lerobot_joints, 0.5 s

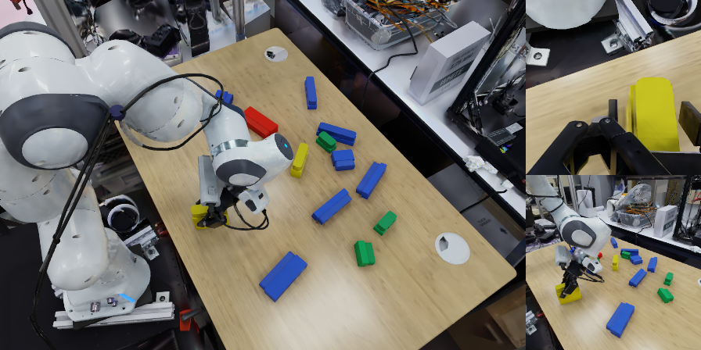R joints 4 2 2 -150 12 113 9, 242 69 65, -64 13 -76, 21 98 -1, 60. Camera 244 -407 978, 19 50 -85, 94 -35 0
{"j1.pos": 3.8, "j2.pos": 1.9, "j3.pos": 2.2, "j4.pos": -150.0, "j5.pos": 12.4, "j6.pos": 113.4, "j7.pos": 9.0, "grip.pos": 68}

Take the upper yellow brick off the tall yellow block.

{"j1.pos": 4.0, "j2.pos": 1.0, "j3.pos": 2.3, "j4.pos": -151.7, "j5.pos": 12.2, "j6.pos": 115.8, "j7.pos": 8.1, "grip.pos": 68}
